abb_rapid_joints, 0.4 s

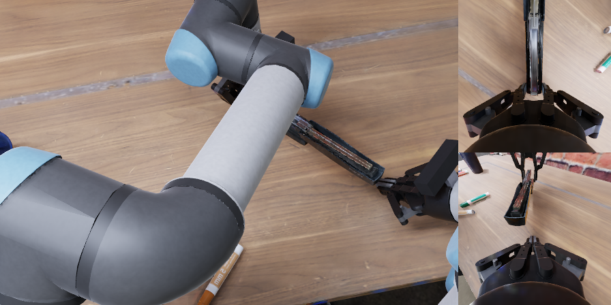R joints -227 -78 149 -164 -45 -85, 446 -278 47, 54 45 -71, 64 -77 0, 1. L joints -214 -46 72 -112 -99 109, 659 -86 63, -14 -10 -99, -61 80 0, 36. Camera 33 77 1138, 43 -9 -90, -20 -98 0
T_ROB_R: MoveAbsJ [-227.0,-78.0,149.1,-164.2,-45.2,-85.4], vmax, fine, tool0;
T_ROB_R: g_MoveTo 1.0;
T_ROB_L: MoveAbsJ [-214.3,-46.4,71.9,-112.3,-99.2,108.6], vmax, fine, tool0;
T_ROB_L: g_MoveTo 35.7;

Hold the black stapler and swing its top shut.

T_ROB_R: MoveAbsJ [-224.1,-74.6,147.9,-169.0,-45.4,-81.6], vmax, fine, tool0;
T_ROB_R: g_MoveTo 0.0;
T_ROB_L: MoveAbsJ [-215.7,-45.5,72.5,-115.1,-96.9,104.5], vmax, fine, tool0;
T_ROB_L: g_MoveTo 0.0;
